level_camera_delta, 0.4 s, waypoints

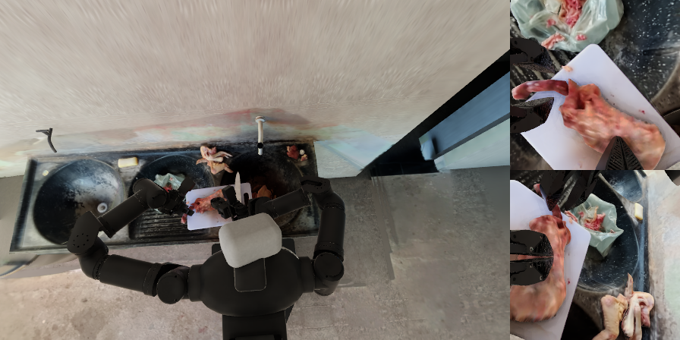R -217 1239 269, -64 65 42, 74 35 58, 0. L -345 1260 229, 7 100 7, 83 -2 -56, 38. Camera 1285, -1 95 33, 100 1 0

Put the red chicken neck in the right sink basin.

R505506500500500498500 L498505498500500500501
